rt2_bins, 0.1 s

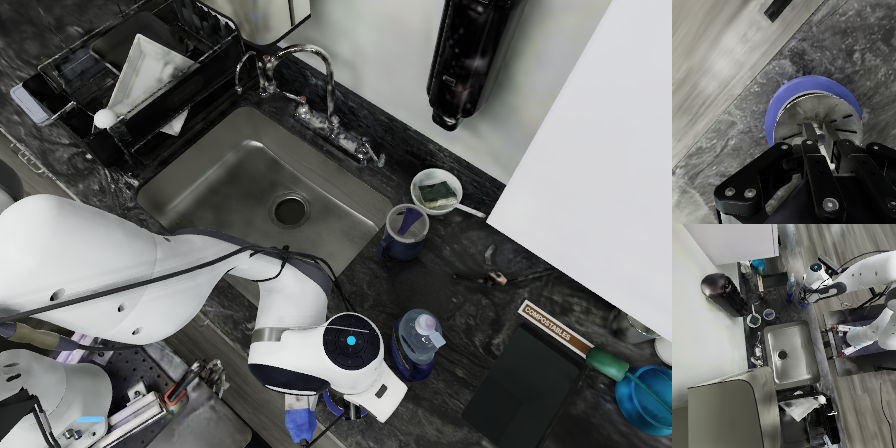R 367 -395 52, -1 0 -100, 71 71 -1, 14. Camera 261 -477 955, 34 32 -88, 65 -76 -2

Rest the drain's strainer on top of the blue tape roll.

0 128 128 127 128 128 128 254
